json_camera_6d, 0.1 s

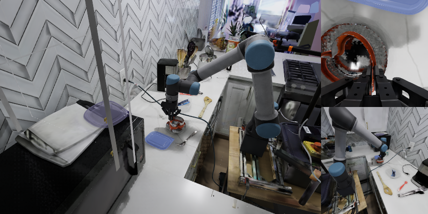R 69 72 1298, -1 82 58, -95 -20 26, 3. Camera 875, 0 -82 -57
{"arm": {"position": [0.069, 0.072, 1.298], "rotation": [-0.327, 0.542, -0.775, -0.945, -0.197, 0.261], "gripper": 0.003}}

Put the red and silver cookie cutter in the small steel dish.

{"arm": {"position": [0.070, 0.076, 1.300], "rotation": [-0.329, 0.541, -0.774, -0.944, -0.191, 0.268], "gripper": 0.000}}
